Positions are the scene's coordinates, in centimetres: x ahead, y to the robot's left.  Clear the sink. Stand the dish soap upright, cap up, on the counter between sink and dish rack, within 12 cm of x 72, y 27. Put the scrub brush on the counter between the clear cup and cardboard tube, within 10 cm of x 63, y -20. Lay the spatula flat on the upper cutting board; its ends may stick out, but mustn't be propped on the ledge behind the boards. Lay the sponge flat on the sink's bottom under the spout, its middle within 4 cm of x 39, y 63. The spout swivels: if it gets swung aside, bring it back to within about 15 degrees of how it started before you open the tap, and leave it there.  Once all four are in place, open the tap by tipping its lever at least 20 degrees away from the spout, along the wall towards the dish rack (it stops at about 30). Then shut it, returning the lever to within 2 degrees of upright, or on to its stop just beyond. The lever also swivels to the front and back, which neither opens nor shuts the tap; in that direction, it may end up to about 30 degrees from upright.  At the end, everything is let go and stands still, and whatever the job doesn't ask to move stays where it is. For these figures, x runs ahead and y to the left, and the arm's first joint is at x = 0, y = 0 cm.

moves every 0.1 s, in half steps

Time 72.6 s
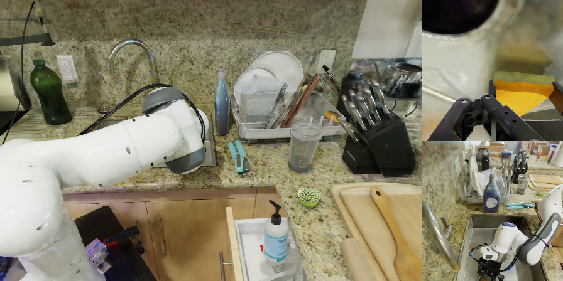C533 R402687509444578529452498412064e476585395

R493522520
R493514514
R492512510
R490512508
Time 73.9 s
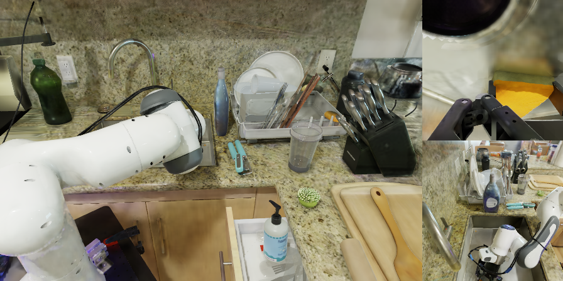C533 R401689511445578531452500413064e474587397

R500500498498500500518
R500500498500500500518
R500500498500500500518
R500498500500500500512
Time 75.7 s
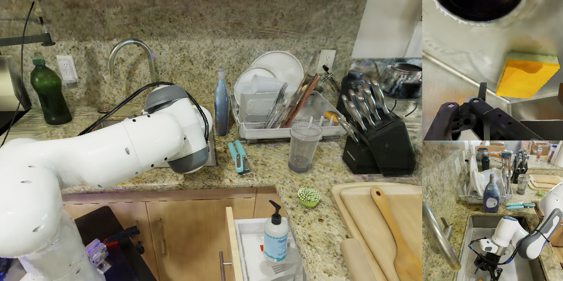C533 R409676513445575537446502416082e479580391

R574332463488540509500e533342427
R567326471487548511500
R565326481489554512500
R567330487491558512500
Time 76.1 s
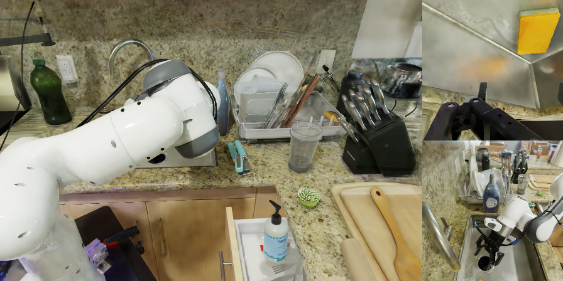C533 R420649516449571549428496431082e483563383

R576340502491558512489
R586350512493560512489
R599362533493560512477
R606372547496560510486
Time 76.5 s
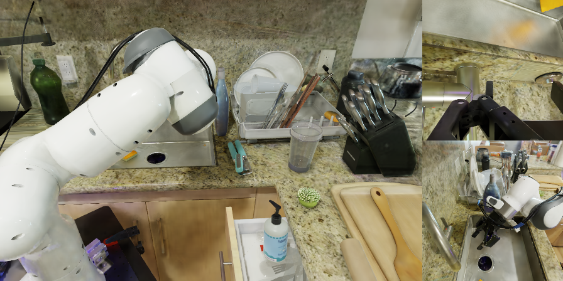C533 R432626522459567563412489454064e479547378

R611380563498558510472
R619382578502558508483
R614394583502556506472e423430528
R606406583502552506481e420440538
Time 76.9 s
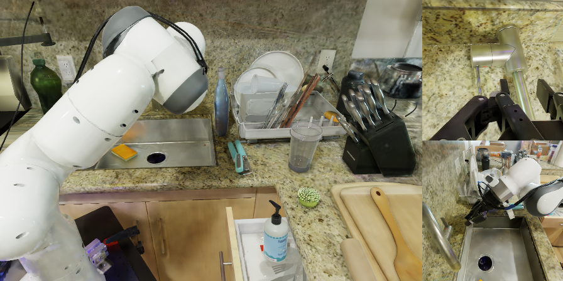C533 R448608533474563573404484479034e472537379

R579438576502542504486
R557464571500532502500
R536494552500520500500
R526514537498514500500
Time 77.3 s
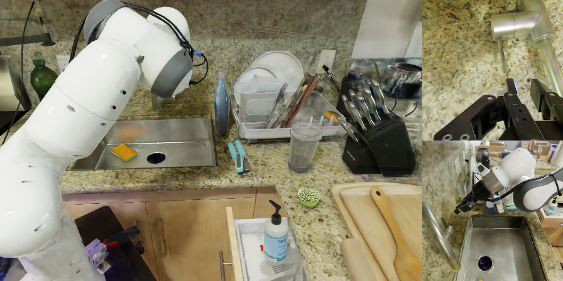C533 R453601543483561577402484491025e465534386

R523518519498510502500
R522518509496508502500
R520514503498506504500
R516514501498504504500
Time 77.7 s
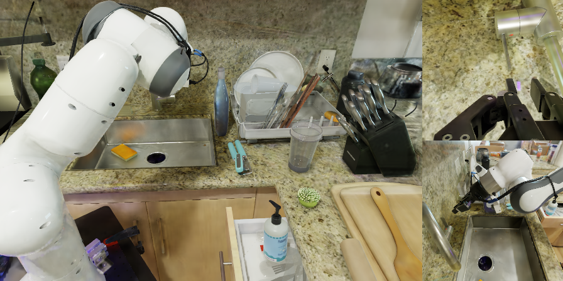C533 R454602545485561577401485493025e463535388

R514516499496504504500
R514516499496504504500
R512514499
R508510500
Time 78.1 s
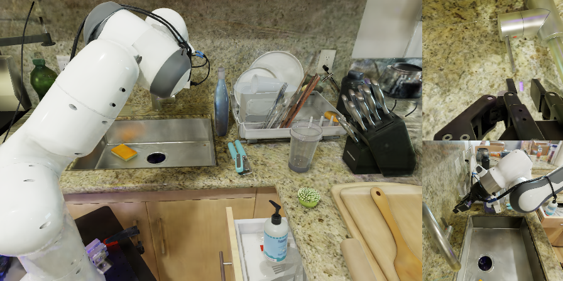C533 R456603545485562577402483495025e463535388

R502506500
hold
hold
hold
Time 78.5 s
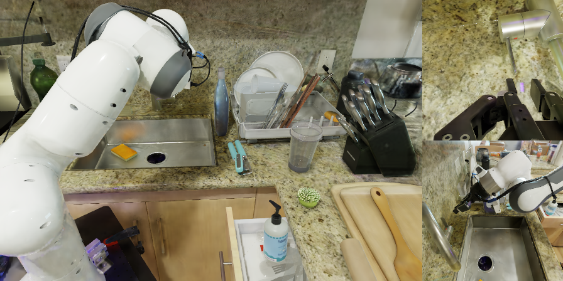C533 R456604546485562577402483495025e463536388

hold
hold
hold
hold
R498510510
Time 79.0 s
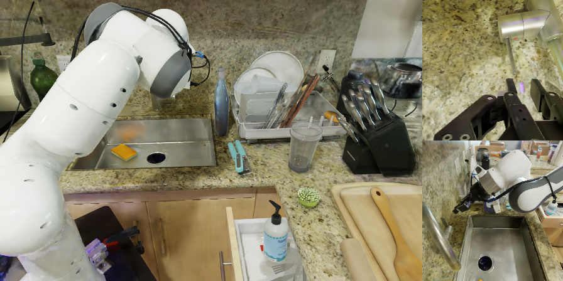C533 R456604546485562577402483495025e463536389

R495520524
R487544553
R480562581
R478572593
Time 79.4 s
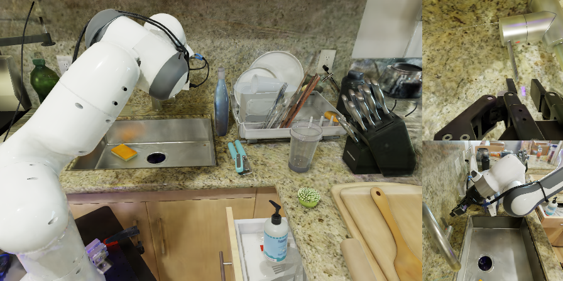C533 R455608550486564576401484496025e461539393

R479574597
R496564580
R515552563
R542544542
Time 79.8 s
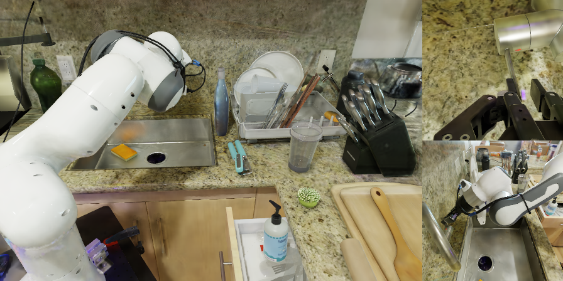C533 R452618561485563576402482496025e458551403

R561540527
R559536517
R546530510
R530522505
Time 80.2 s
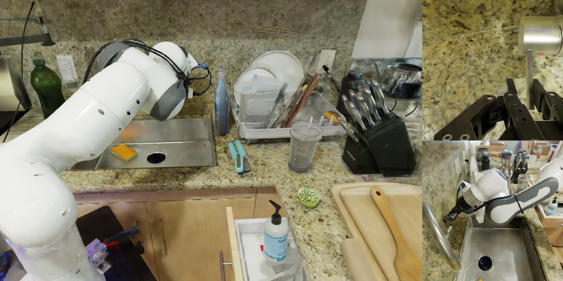C533 R458622563486564576402483497025e459557405

R520514503
R516508501
R514506501
R514506501
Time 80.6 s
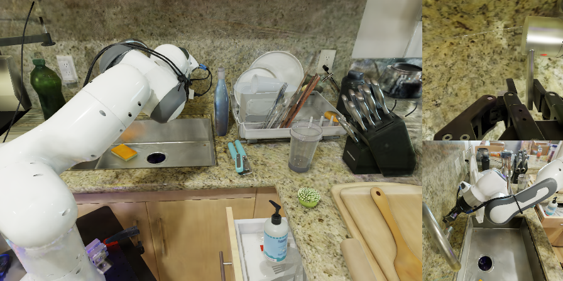C533 R459623564486563576402482496025e459559405

R514506501
R512504499
R510502498
R508498498
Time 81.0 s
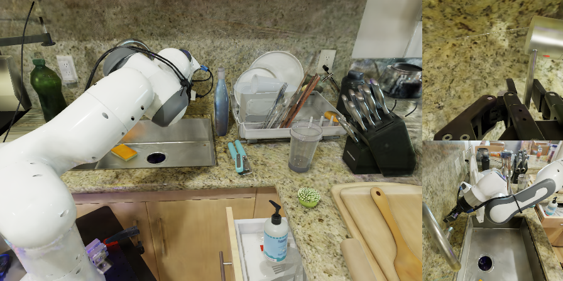C533 R460624564485563576402482495025e460560405

R504496500
R502496500
R502496500
hold
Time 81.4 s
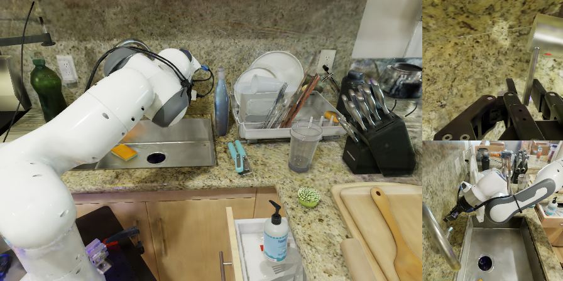C533 R461624564485562577402483495025e461560405

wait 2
R496500498
R496500498
R496500498
R496500498
R480492497
R466484498
R444476497
R426470495
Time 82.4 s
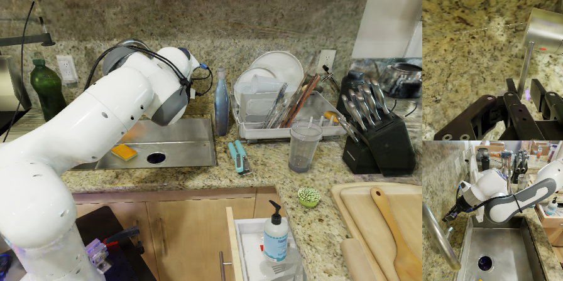C533 R458622565485562577402483494025e460559405

R426472491
R429478487
R443488485
R457498486
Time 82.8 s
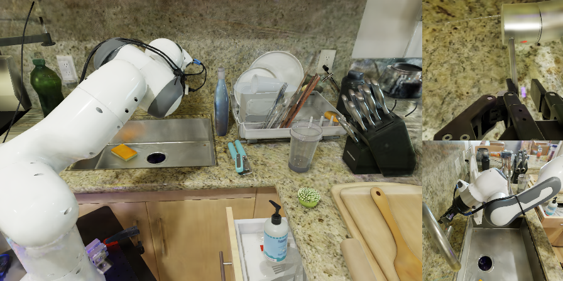C533 R452617565485562577401484494025e457555405

R469504487
R475508487
R475508487
R475508487
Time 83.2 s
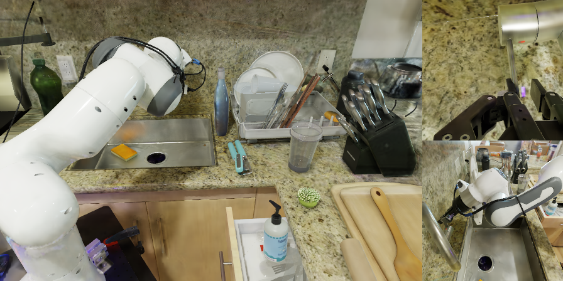C533 R451617565486562577401484495025e456554405

R474508489
R478508491
R482506493
R488506495
